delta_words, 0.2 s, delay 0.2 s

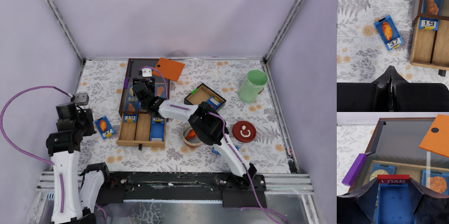R -150 828 630, -21 24 95, 97 15 17, 51. L -333 749 364, -6 71 70, 100 0 9, 0. Camera 966, -2 87 49, 100 2 0

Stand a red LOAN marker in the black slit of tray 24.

R down 19 away 1 tipnear 1 tipright 1 close 41 L right 0 tipaway 0
